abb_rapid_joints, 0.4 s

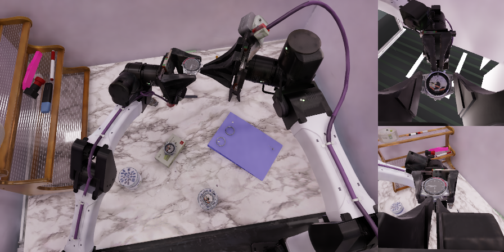R joints 10 97 98 -4 -59 0, 425 -79 401, 35 94 -2, 93 -35 -4, 5. L joints -23 146 128 84 77 112, 434 -49 380, -29 -94 19, 95 -31 -5, 50. Camera 74 -24 891, 39 -1 -92, -6 -100 -1
T_ROB_R: MoveAbsJ [10.2,97.0,98.1,-3.6,-58.9,-0.4], vmax, fine, tool0;
T_ROB_R: g_MoveTo 5.4;
T_ROB_L: MoveAbsJ [-22.8,145.9,127.6,83.8,77.2,112.1], vmax, fine, tool0;
T_ROB_L: g_MoveTo 49.6;

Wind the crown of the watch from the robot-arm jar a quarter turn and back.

T_ROB_R: MoveAbsJ [8.6,101.3,101.9,-3.6,-61.0,24.8], vmax, fine, tool0;
T_ROB_R: g_MoveTo 0.0;
T_ROB_L: MoveAbsJ [-23.2,146.1,128.1,84.2,77.4,111.5], vmax, fine, tool0;
T_ROB_L: g_MoveTo 8.0;
